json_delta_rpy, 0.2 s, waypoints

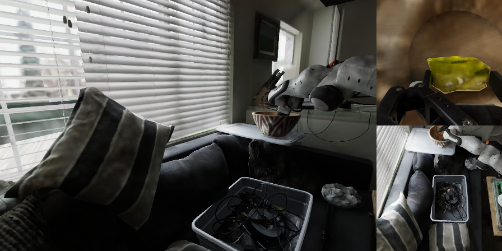R 605 -642 81, 33 -24 -91, -63 -78 -3, 76. Camera 211 690 392, 66 -72 -21, -74 -67 -3

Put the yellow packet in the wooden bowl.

{"arm": {"position": {"x": 1.6, "y": -6.6, "z": -0.3}, "rotation": {"roll": -1.4, "pitch": -0.7, "yaw": 0.5}, "grip": 0.47}}
